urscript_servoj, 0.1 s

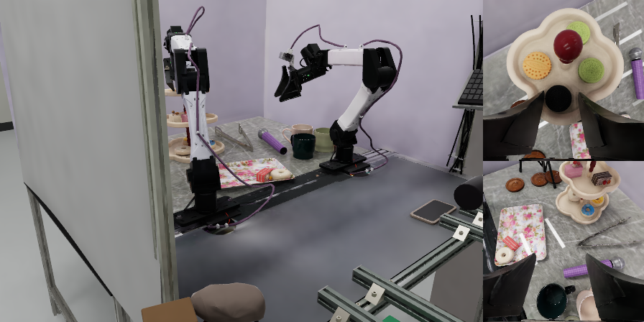R joints -8 57 51 -39 -61 -39, 251 -205 249, 47 81 -35, 86 -50 0, 87. L joints -24 119 127 -51 7 2, 489 78 275, 63 -40 -66, -49 -87 6, 56. Camera -881 879 583, 73 -58 -36, -62 -78 0
servoj([-0.1451, 1.0010, 0.8937, -0.6779, -1.0604, -0.6830]) # right
rq_move(1) # right
servoj([-0.4122, 2.0764, 2.2196, -0.8883, 0.1245, 0.0268]) # left
rq_move(92) # left

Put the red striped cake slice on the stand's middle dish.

servoj([0.0023, 0.8720, 0.7801, -0.5621, -0.7849, -0.4168]) # right
rq_move(0) # right
servoj([-0.4095, 2.0876, 2.3010, -0.9643, 0.1248, 0.0268]) # left
